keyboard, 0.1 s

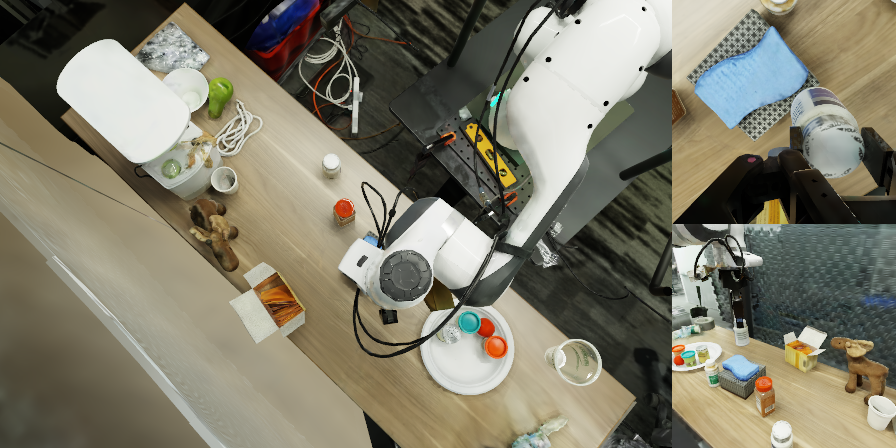R 88 965 54, 0 100 1, 16 1 -99, 39. Camera 1165, 0 98 19, 100 0 0

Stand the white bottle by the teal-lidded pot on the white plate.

> d9 r3 s9 x39
